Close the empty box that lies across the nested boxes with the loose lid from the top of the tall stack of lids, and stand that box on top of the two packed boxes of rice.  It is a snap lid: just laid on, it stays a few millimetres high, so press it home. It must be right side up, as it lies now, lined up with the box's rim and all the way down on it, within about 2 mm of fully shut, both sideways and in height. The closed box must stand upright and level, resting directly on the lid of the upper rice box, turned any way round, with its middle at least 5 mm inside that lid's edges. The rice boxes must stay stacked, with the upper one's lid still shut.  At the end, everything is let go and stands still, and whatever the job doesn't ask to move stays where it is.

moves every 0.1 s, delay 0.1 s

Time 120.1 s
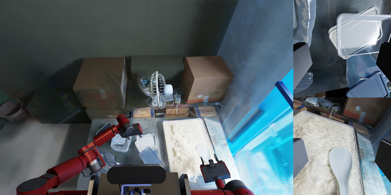C551 R603766337500539592595470513078e603731204 L480777376526597502596474509077e415722326

L513514479494504483500e482528488
L514516471493505477500e475537481
L513512467494504473500e468544473
L507505466496502470500e463547464
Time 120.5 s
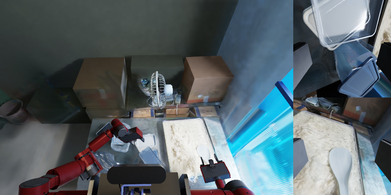C551 R603766337500539592595470513078e603731204 L488781365557582492582443506078e406734318

L498497467498500469500e460545456
L489490470501498471500e460539452
L483483473503496474500e462532450
L479481476504495479500e465524452
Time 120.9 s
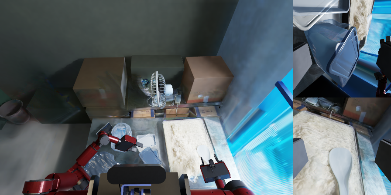C551 R603766337500539592595470513078e603731204 L486775353587549495549413505078e391750300

L478481480505495483500e470517457
L482485484504496488500e478510467
L489492490502498494500e487505480
L495498496e495502492
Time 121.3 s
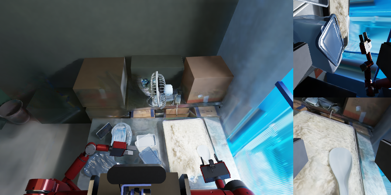C551 R603766337500539592595470513078e603731204 L479768346595531503531405502078e381756286

hold
hold
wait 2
L500506500501500496495
L501512500501500493495
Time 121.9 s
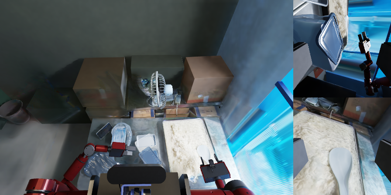C551 R603766337500539592595470513078e603731204 L478768346596529503529404500075e381756285

L501511500499499495493
L501510500499500495493
L501512499500500493493
L501510500500500495493
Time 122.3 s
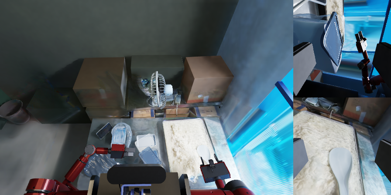C551 R603766337500539592595470513078e603731204 L479773346598519503519402500065e383757283

L502511500500500495493
L502512501500500493493
L502510500499500494493
L502510501500499496493
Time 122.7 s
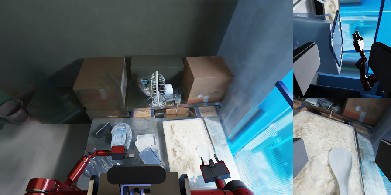C551 R603766337500539592595470513078e603731204 L480778346599511503511401500055e386757283

L503512501500500496493
L503509500500500497493
L507506501500500498493
L511507500500500499493
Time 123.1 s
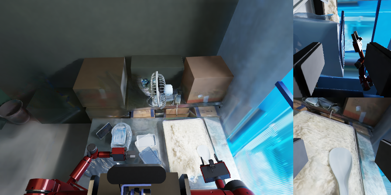C551 R603766337500539592595470513078e603731204 L481783346600507503507400499045e389757284

L509504501500500500493
L509502500500500500493
L511501500500500500493
L511500500500500500493
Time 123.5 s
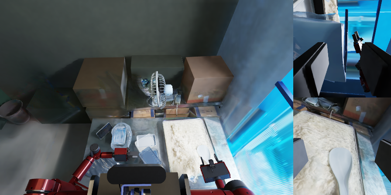C551 R603766337500539592595470513078e603731204 L486784346600507503507400500034e392757285

L506499500500500500493
L505499500500500500493
L507500501500500500494
L505500500
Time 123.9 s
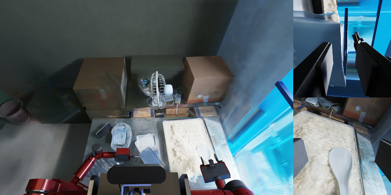C551 R603766337500539592595470513078e603731204 L488784346600507503507400500025e394757285

L504500500
L505500500
L504500500
L503500500
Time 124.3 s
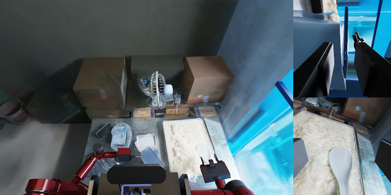C551 R603766337500539592595470513078e603731204 L490784346600507503507400500024e395757286

L501500500500500500495
L500500500500500500495
L500500500500500500493
L500500500500500500493
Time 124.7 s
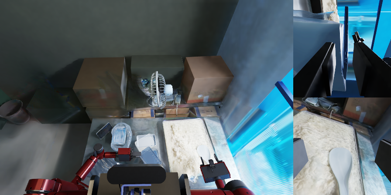C551 R603766337500539592595470513078e603731204 L490784346600507503507400499016e395757286

L500500500500500500493
L500500500500500500494
L500500500500500500495
L500500500500500500495
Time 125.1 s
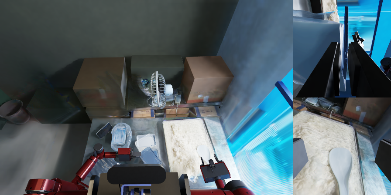C551 R603766337500539592595470513078e603731204 L490784346600507503507400499005e395757286

L500500500500500500495
hold
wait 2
L500496500500500500507
L500493500
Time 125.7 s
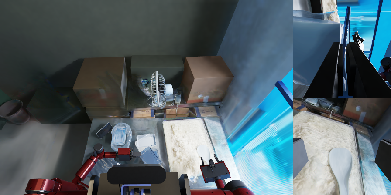C551 R603766337500539592595470513078e603731204 L490783346600507503507400499004e395757285

L500487500
L500481500
L500489499
hold
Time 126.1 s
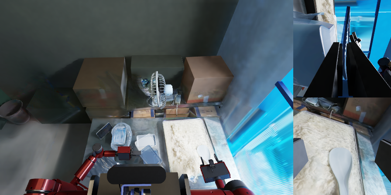C551 R603766337500539592595470513078e603731204 L490777346600506503507400499004e394757285

hold
hold
L501498501e500500500
L504493505501497497500e501501499
L507486512503493494500e502501496
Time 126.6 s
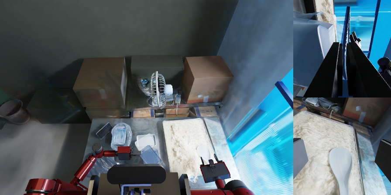C551 R603766337500539592595470513078e603731204 L491776348600505506505400499004e394757284

L509481516504490493500e503502494
L509476520504487491500e503502493
L508474523504484490500e504502492
L505474527503482491500e505503491
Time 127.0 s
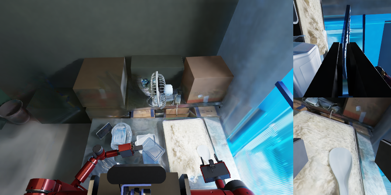C551 R603766337500539592595470513078e603731204 L494766357596491526493401492004e395758281

L501476529502480492500e506503490
L497480529500479493500e507503489
L493488529496478495500e507503488
L490496526494479497500e507502488
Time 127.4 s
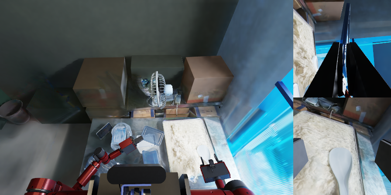C551 R603766337500539592595470513078e603731204 L492758371581482556487402488004e398759277

L489504520492480499500e507502488
L488512516489481501500e507502488
L489520510486484503500e506502488
L492525502485487505500e506501489
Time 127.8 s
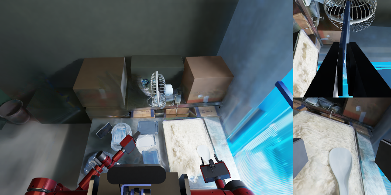C551 R603766337500539592595470513078e603731204 L487763379561495579490400502004e401760272

L495528495485490506500e507501489
L498530490485493505500e507501489
L500527487486496506500e505500491
L502525485487498506500e504500493
